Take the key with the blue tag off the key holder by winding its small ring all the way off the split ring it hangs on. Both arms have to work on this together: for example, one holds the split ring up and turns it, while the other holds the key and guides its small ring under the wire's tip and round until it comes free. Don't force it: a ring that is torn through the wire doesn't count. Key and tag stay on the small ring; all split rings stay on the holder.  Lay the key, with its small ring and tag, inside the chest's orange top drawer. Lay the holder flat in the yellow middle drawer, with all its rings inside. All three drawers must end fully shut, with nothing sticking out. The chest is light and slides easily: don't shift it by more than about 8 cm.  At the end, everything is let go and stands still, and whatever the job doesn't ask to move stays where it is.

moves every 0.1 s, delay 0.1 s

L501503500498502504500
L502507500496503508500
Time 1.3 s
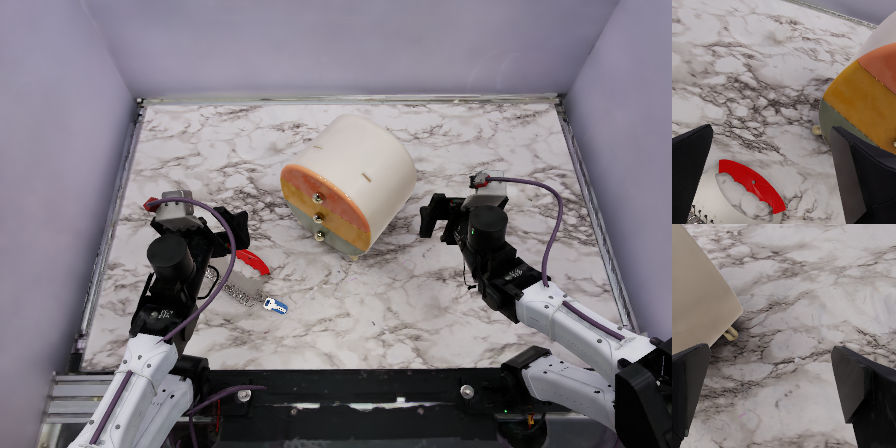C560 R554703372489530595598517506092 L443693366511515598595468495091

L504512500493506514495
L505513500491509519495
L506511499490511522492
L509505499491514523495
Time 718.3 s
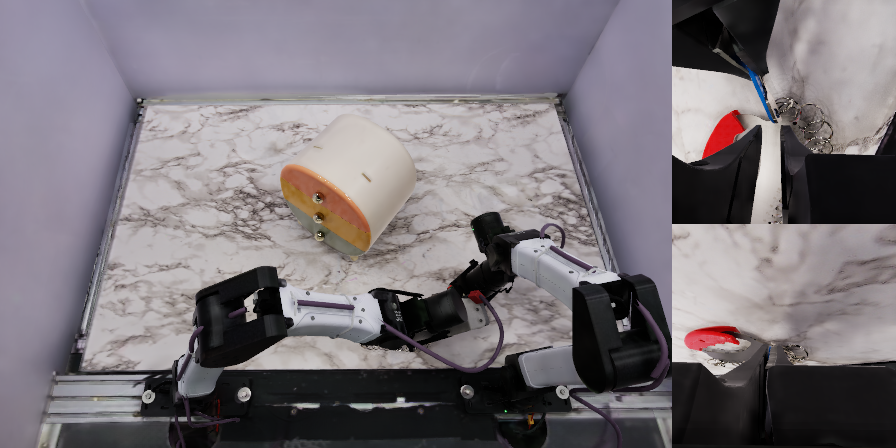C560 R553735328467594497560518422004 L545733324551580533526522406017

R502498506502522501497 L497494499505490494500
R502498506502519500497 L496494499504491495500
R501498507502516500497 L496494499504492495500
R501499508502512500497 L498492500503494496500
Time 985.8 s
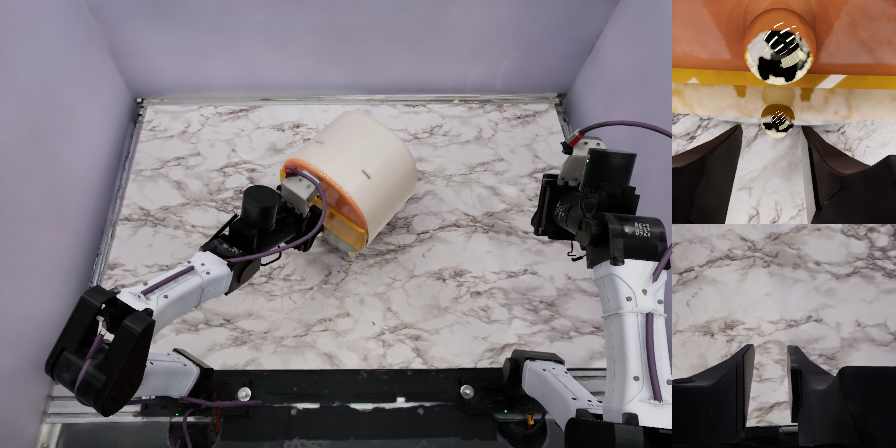C560 R590681352505572569600500492026 L488708373559543569576499436046

L514485513505501498500
L512486510505501498500
L511486508505501498500
L510486509505501498500
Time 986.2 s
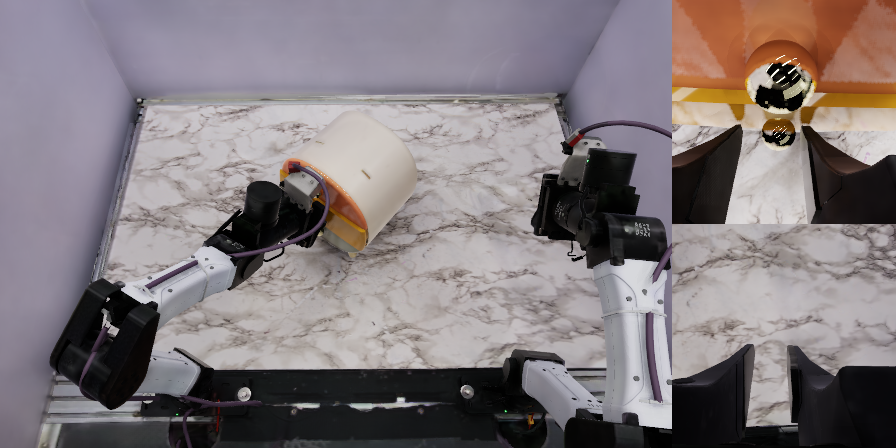C560 R590681352505572569600500492026 L489707375559543569576499435046

L510486509505500498500
L509487508505500498500
L507489506504500498500
L503492504503500498500
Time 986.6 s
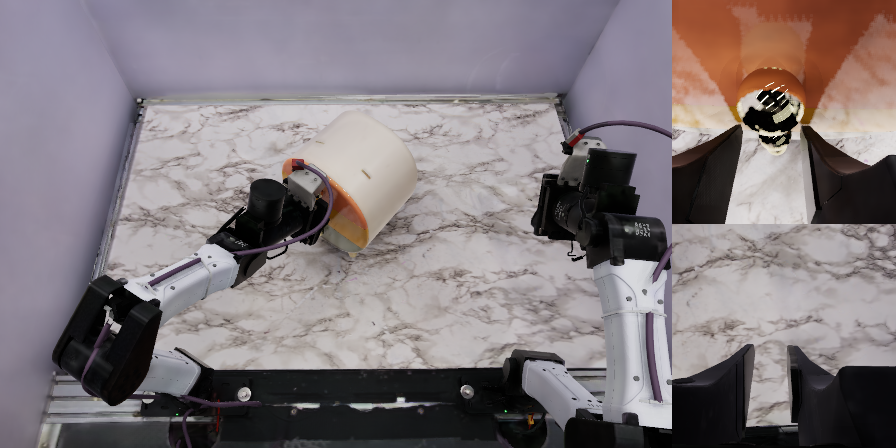C560 R590681352505572569600500492026 L491706376559541569576500435046

L502492504503500498500
L502492504503500498500
L502493504502500498500
L501494503
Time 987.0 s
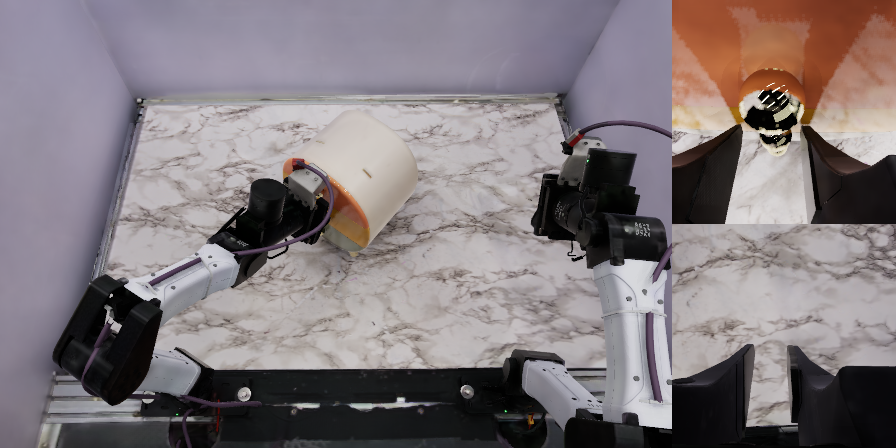C560 R590681352505572569600500492026 L492705376559540570576500435046

L501496502
L500498501
hold
hold
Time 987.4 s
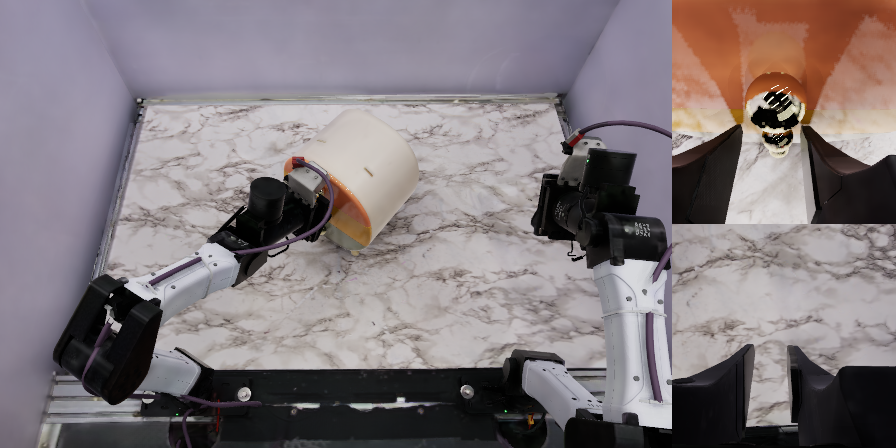C560 R590681352505572569600500492026 L492704377560539570576500435046

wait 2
L499500497
L497500495
L496501493
L494501491
L490500485
L485501479
L477506470
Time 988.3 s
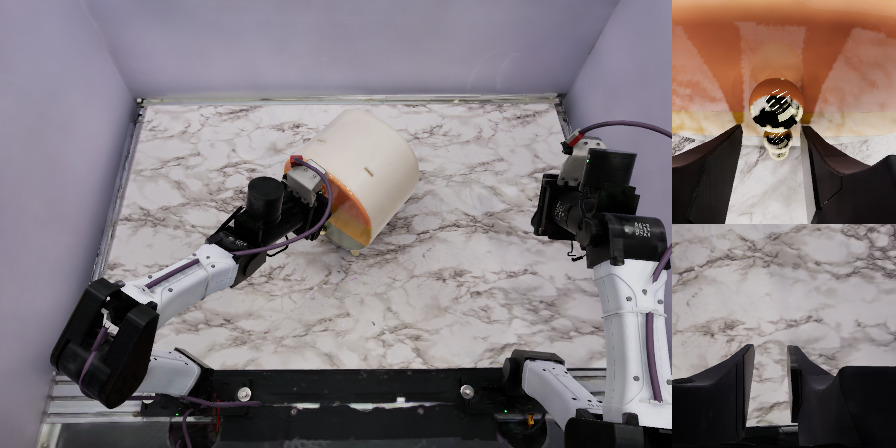C560 R590681352505572569600500492026 L492700377561535571576500435046

L470514463495501503500
L469515462493501505500
L471514463491501506500
L476509466489502508500
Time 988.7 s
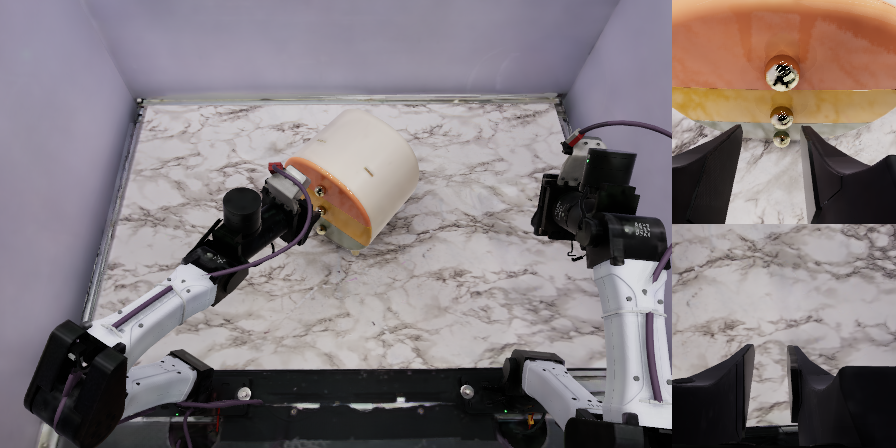C560 R590681352505572569600500492026 L486692371562527574577501436046

L478509469487501509500
L480505472487501509500
L482497475488501509500
L483500477489502508500
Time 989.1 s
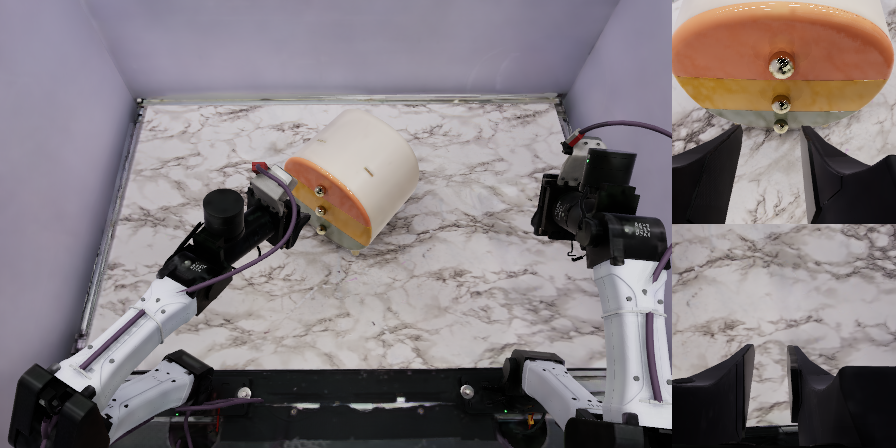C560 R590681352505572569600500492026 L482684365562527574577500436046

L485507479489502508500
L487520482488502509500
L490528484488502509500
L492529487490502509500
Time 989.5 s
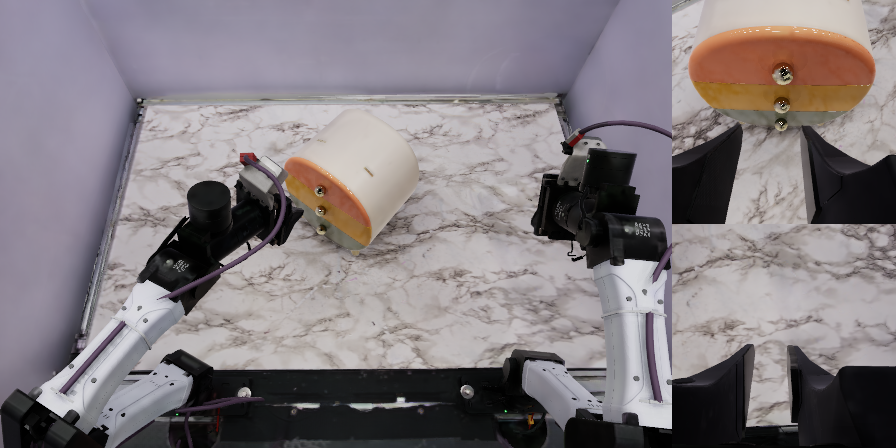C560 R590681352505572569600500492026 L479677363562528574577500436046

L493527488491501508500
L493525490492501507500
L493524490492501507500
L494522491493501506500
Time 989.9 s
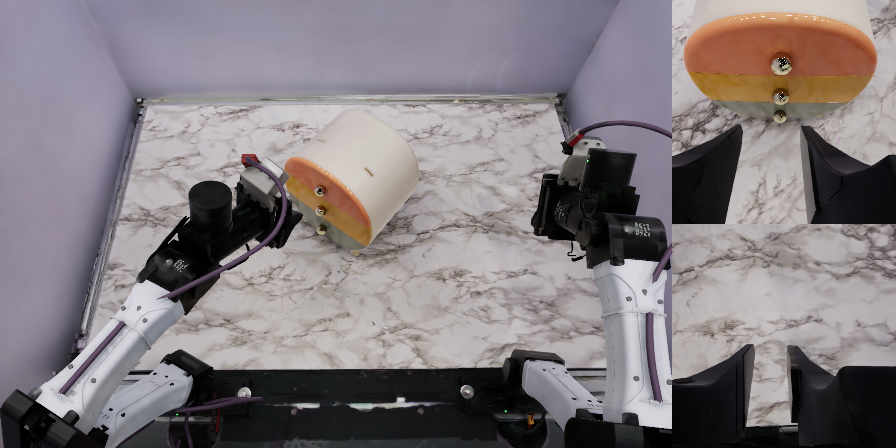C560 R590681352505572569600500492026 L479679362561531573576499436046

L495518492494501505500
L496515494495501504500
L497511495497501502500
L499508497
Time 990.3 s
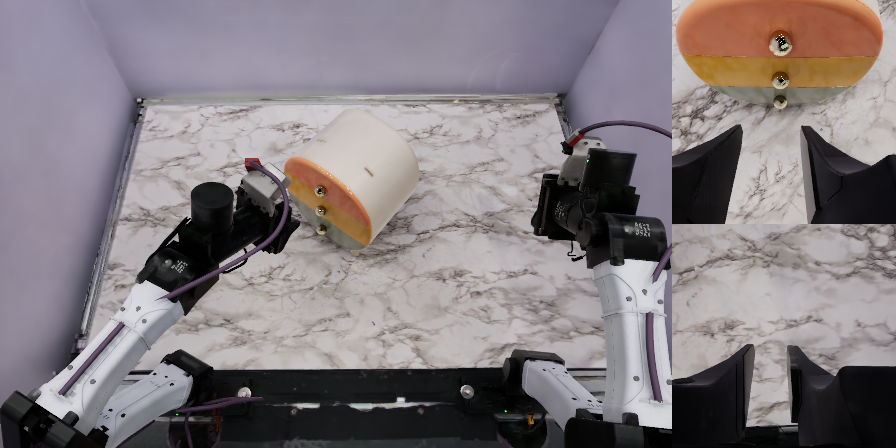C560 R590681352505572569600500492026 L478682360561537571576500435046

L500505499
L500503500
L501502500
hold
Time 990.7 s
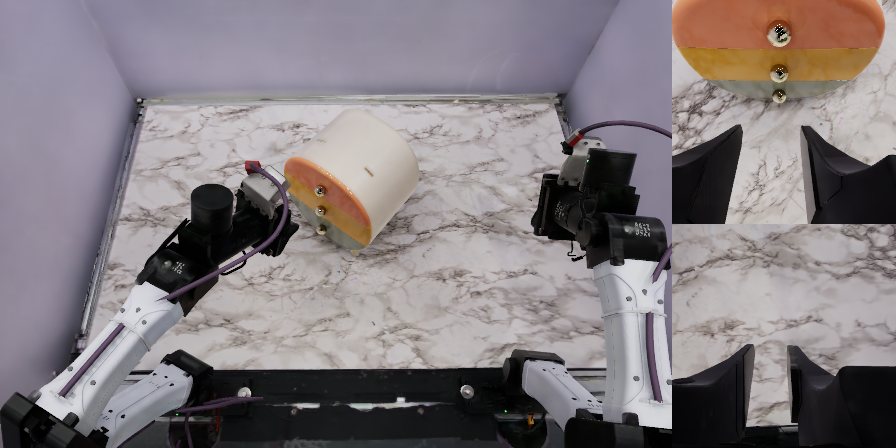C560 R590681352505572569600500492026 L477683360561538570576500434046

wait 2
L501498501
L501498501
L501498501
L501498501
L501498501
L501498501
L500498501
L500498502
hold
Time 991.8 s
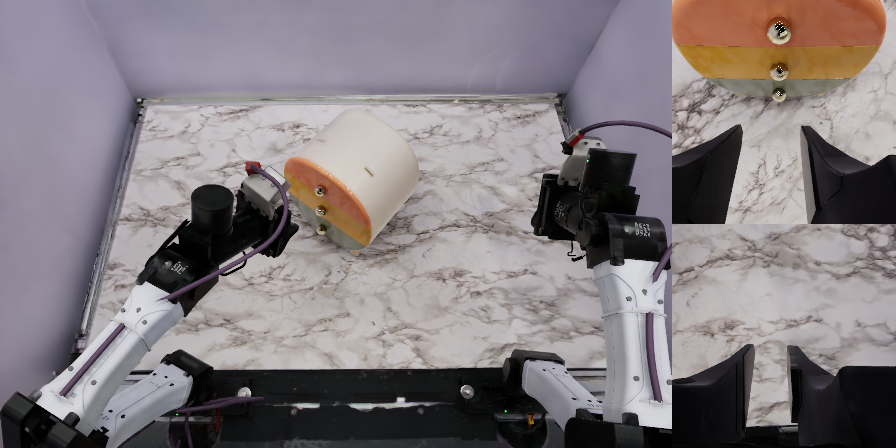C560 R590681352505572569600500492026 L477684360561538570576500434046

hold
hold
hold
hold
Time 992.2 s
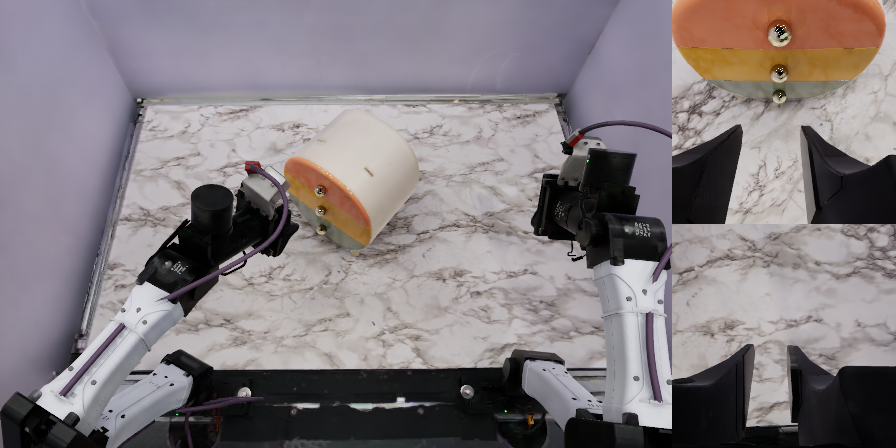C560 R590681352505572569600500492026 L477684360561538570576500434046

done
